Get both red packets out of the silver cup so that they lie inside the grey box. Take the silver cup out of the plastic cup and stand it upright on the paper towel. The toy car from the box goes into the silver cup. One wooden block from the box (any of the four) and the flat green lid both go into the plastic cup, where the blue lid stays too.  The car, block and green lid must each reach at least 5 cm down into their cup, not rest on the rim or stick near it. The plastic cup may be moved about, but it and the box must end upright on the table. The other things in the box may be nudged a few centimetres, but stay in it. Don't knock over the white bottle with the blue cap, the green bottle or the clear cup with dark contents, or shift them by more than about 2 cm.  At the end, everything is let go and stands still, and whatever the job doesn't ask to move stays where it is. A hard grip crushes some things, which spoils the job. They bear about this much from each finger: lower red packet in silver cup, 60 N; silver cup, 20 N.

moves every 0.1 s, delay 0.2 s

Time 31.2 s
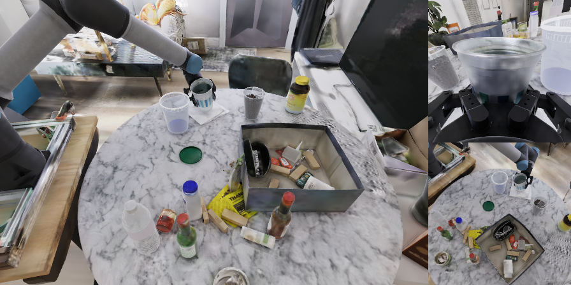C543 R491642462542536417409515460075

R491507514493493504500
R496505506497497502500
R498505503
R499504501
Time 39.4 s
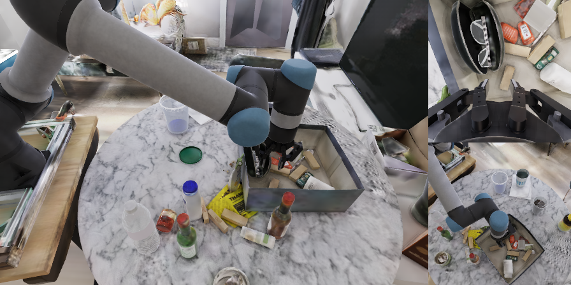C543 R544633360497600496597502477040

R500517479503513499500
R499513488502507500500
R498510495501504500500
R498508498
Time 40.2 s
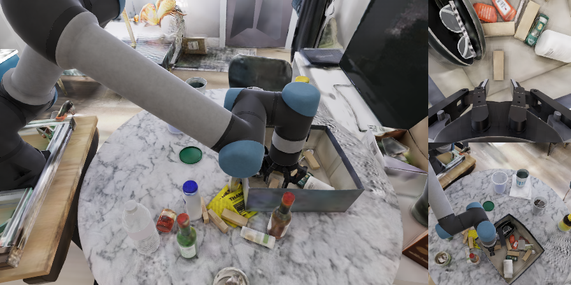C543 R546638349501600500590499457040

R498503500
hold
hold
hold
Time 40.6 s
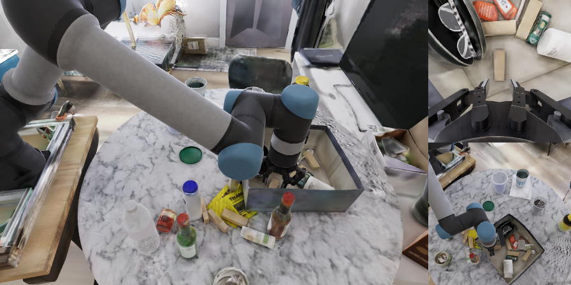C543 R545640349500600500590500456040

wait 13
R501513500
R501538500
R500551500
R499548500
R498537500
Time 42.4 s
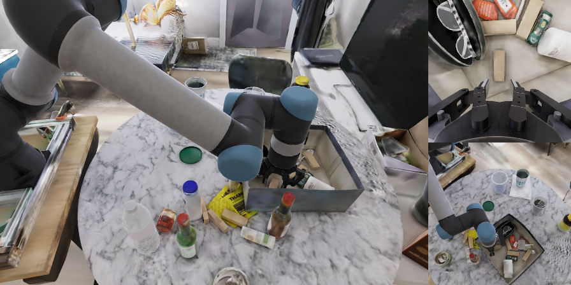C543 R545642349501600500590500457040

R497524501
R497516501
R497510501
R498505500
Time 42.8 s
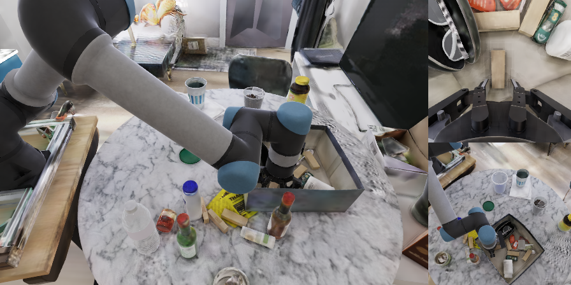C543 R546651349501600500590499457040

hold
R500498500
R500496500
R500496500
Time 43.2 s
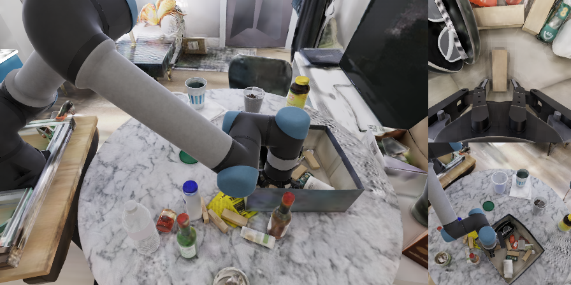C543 R545654349500600500590500457040

R501496500
R501496500
R501496500
R502496500
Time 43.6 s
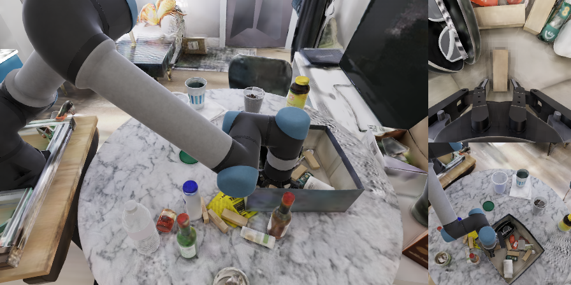C543 R545654349500600500590500457040

R502497500
R501498500
hold
hold
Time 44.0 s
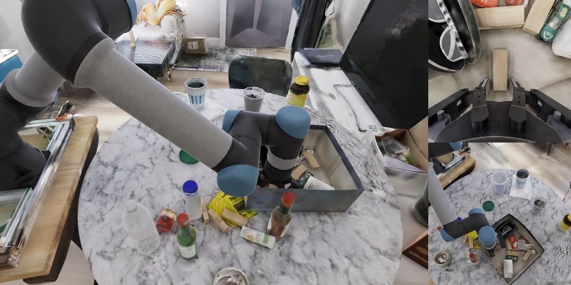C543 R545653349500600500590500457040

hold
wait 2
R500501500500500500475
R500500500500500500475
R500500500500500500475
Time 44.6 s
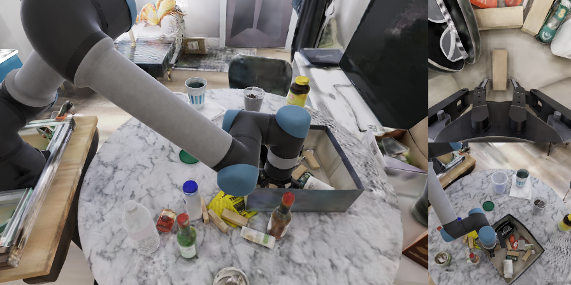C543 R545653349500600500590500457040

hold
R500500500500500501483
R500500500500500501492
R499483500500500501492
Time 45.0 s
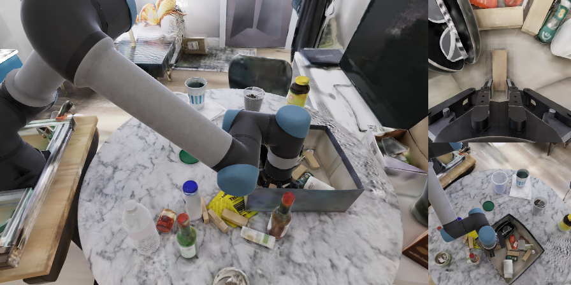C543 R545653349500600500590500457023

R499467501500500500492
R494450505497494501490
R491437509493488502490
R486429514489482503490
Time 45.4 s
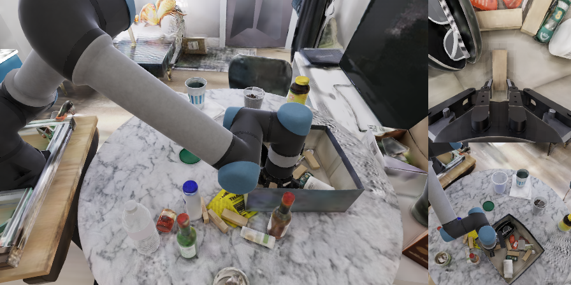C543 R545650349500600500590500457023

R482426518486477504490
R480425520485474505490
R478424522484473505490
R483442517488479504490
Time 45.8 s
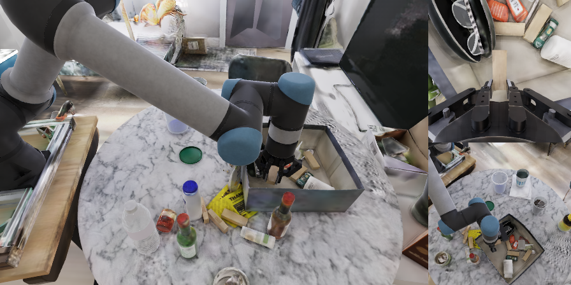C543 R542633351498600492595499468023

R487461512491486503490
R492478508495492502490
R495489504497496501490
R497495503
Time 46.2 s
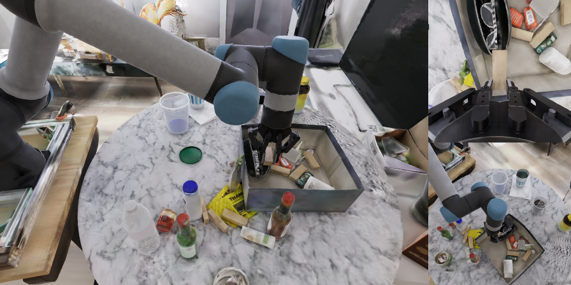C543 R538619355498598481599500486023

R498498502
R498500502
hold
hold
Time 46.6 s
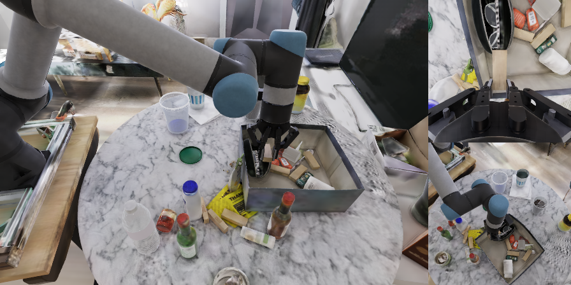C543 R538616356498598479599500489023

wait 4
R496499512500499500490
R481496545498495501490
R457492590494490502490
R424487635491484502490
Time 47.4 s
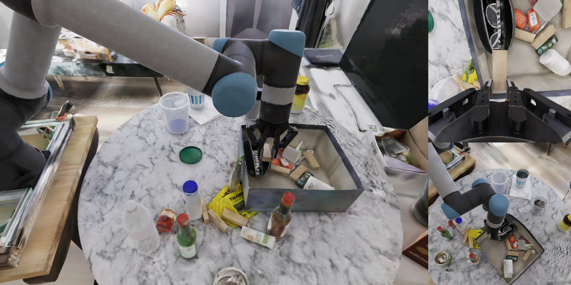C543 R537617357498598479599500489023

R431488618491486502490
R446491587493489501490
R424490599491486500490
R394488616489482499490
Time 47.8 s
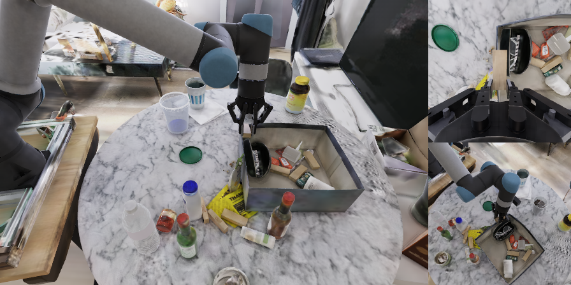C543 R524614382498596473600501499023

R406490599490484499490
R426492573493488499490
R410492573492486498490
R394492573491484497490
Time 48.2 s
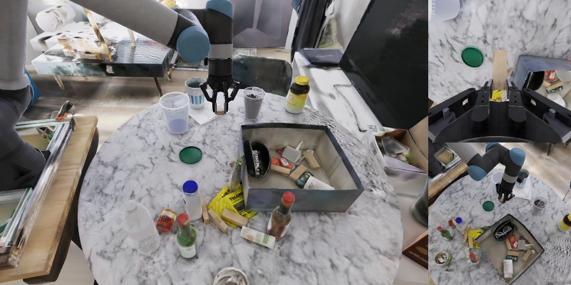C543 R503612406502594466599502511023

R409494560492486498490
R406494554492485497490
R424496539493488497490
R446497526495492498490
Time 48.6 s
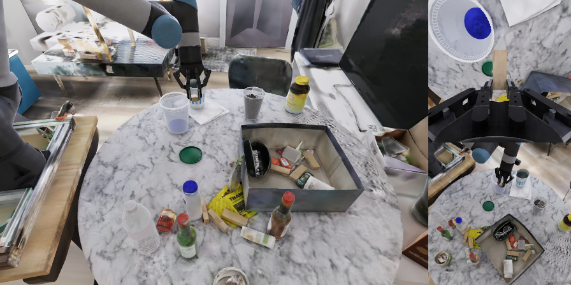C543 R481610423508591461597501523023

R465498515497495498490
R481499508498497499490
R491499504
R496499502
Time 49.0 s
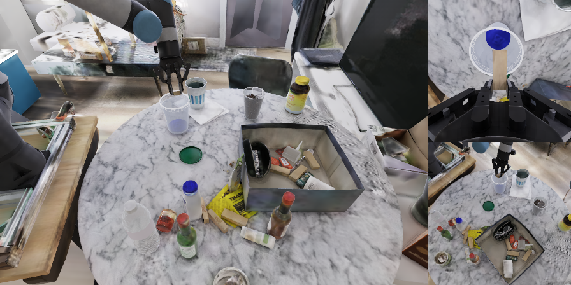C543 R466609430513589457595500531023

hold
hold
hold
hold
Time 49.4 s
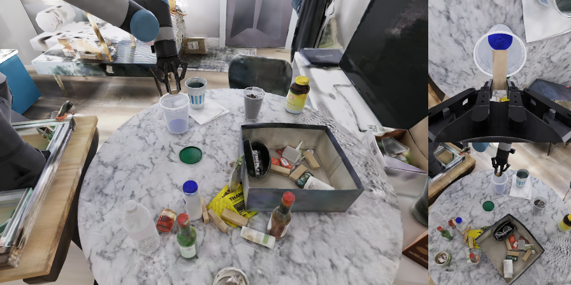C543 R464609431514589457595500532023

hold
R501515500
R502546500
R501576500
R500584499
R499568498
R499546498
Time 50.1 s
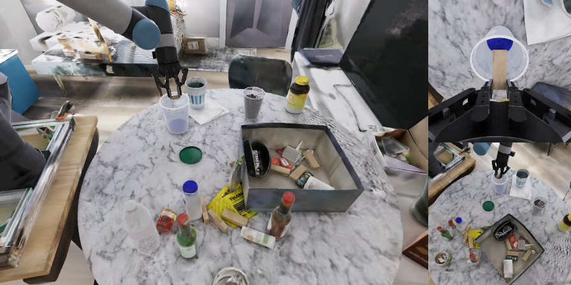C543 R465617431515589457595500532023

R499526498
R499514499
R500508499
R500505499
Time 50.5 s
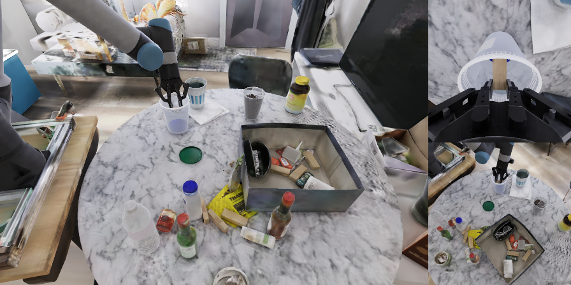C543 R464630431515589457595500532023

R500504499
R500502499
hold
hold
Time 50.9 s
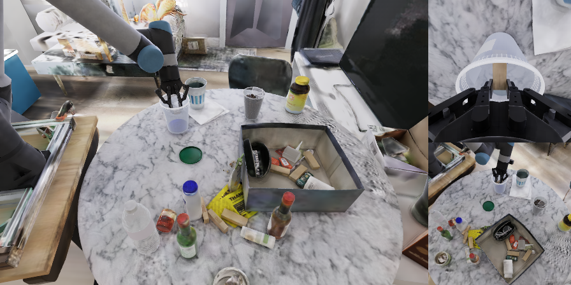C543 R464632431515589457595500532023

hold
hold
R500499500500500500514
R500499500500500500507
R500499500500500500507
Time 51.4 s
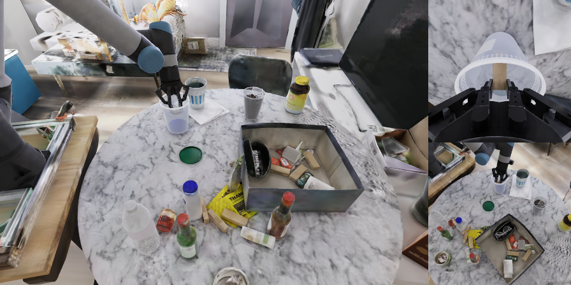C543 R464632430514589457595500532023

R500498501500500500507
R500479501500500500505
R501460501
R503447496502504499488
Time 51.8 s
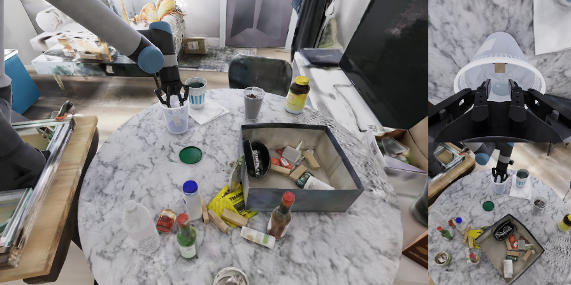C543 R464632430514589457595501532032

R505441492504507499488
R508444485507513498488
R511449479509518498490
R510463482507516498494
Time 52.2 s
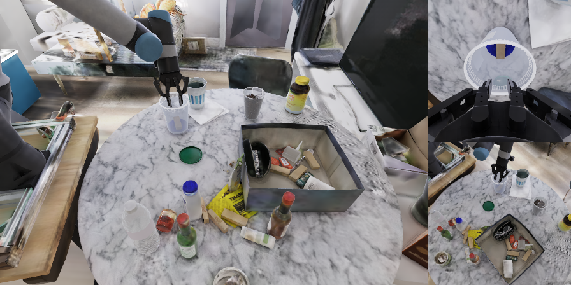C543 R465621429513589457596500529027

R507475487505512498500
R505486492503507498500
R503492497502504499500
R502495499
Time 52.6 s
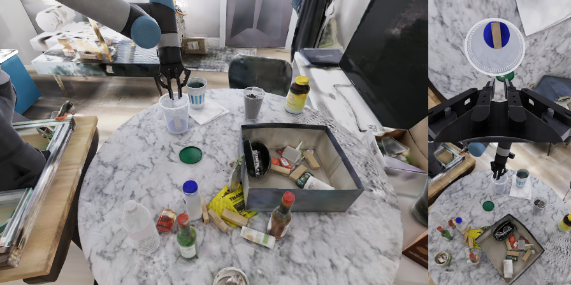C543 R467612425509592461598498517018

R502497500
R501498500
hold
hold
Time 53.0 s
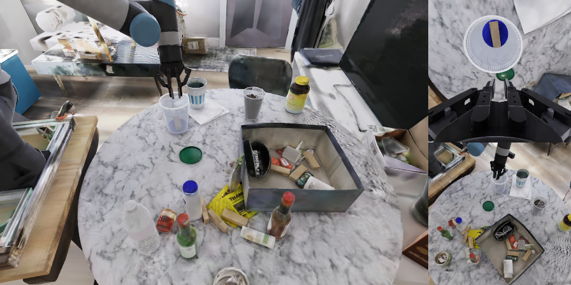C543 R467611424508592462599497515018

hold
R506510493502505499500
R520534473509521497500
R536565445518543495500
R547593416527564493500
R539581426523556494500
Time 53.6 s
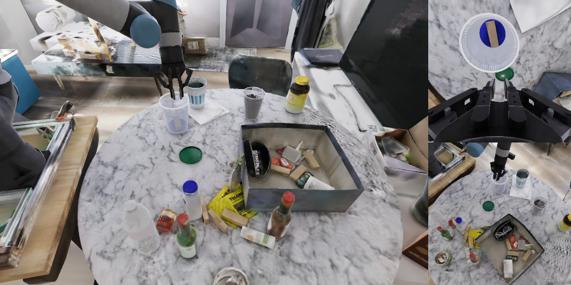C543 R469613422507593464600495508018

R538587413526564493500
R531581413525562494500
R524569423522555495500
R515550443516540496500
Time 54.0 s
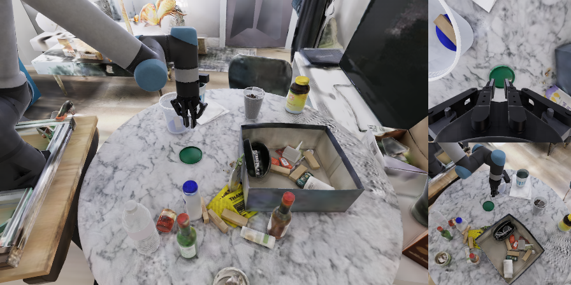C543 R481632404500599483591493459018

R507532464510525498500
R502518481505513499500
R499511491503506500500
R498507496
